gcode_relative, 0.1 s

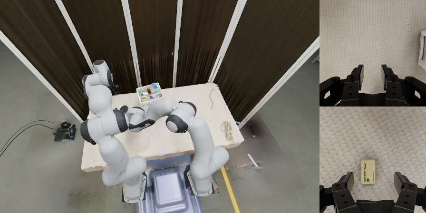R 445 230 49, 14 -12 -98, -50 -87 3, 59. L 608 384 299, 0 0 -100, 23 -97 -1, 27. Camera -195 40 1248, 56 -3 -83, -8 -100 -2

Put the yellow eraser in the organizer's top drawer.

T1 G91 G1 X0.1 Y-0.3 Z-2.5 A0.0 B0.0 C0.0 S58.9
T2 G91 G1 X0.0 Y0.0 Z0.0 A0.0 B0.0 C0.0 S26.9
